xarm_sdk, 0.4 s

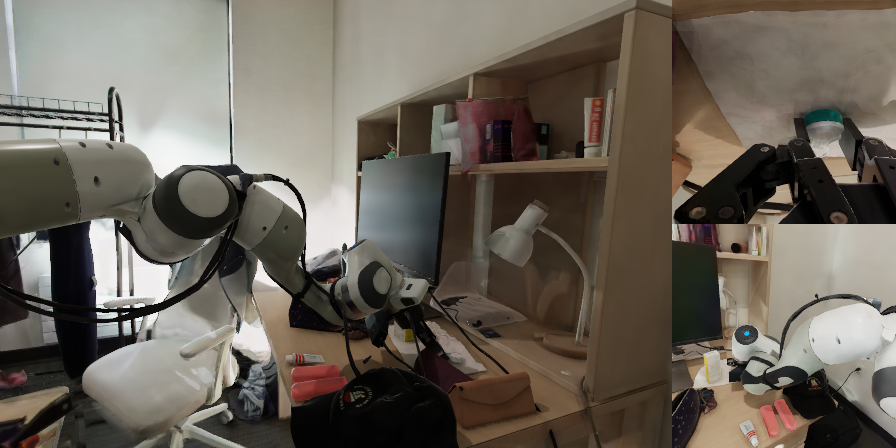R 886 17 18, 54 -32 -78, 51 86 0, 30. Camera 243 -501 432, 54 83 -12, 84 -54 1
arm.set_servo_cartesian([885.9, 17.2, 18.2, -179.9, 38.7, 149.1])
arm.set_gripper_position(286)

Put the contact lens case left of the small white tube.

arm.set_servo_cartesian([883.2, 14.3, 18.7, -179.7, 38.9, 148.7])
arm.set_gripper_position(0)
